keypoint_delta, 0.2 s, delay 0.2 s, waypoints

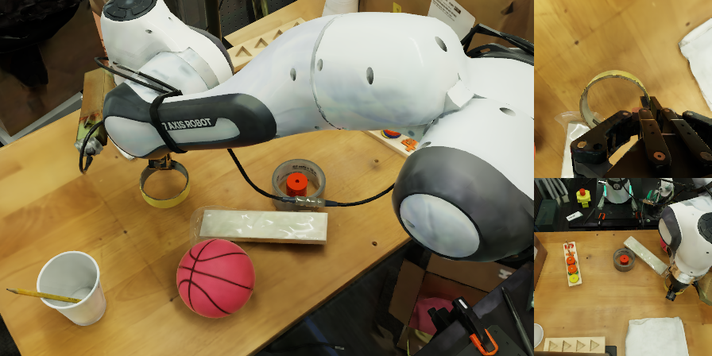R -175 812 582, -2 100 2, -7 -2 100, 5. Camera 876, 0 83 56, 100 0 0

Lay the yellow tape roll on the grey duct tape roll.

R568459500504500499505501490
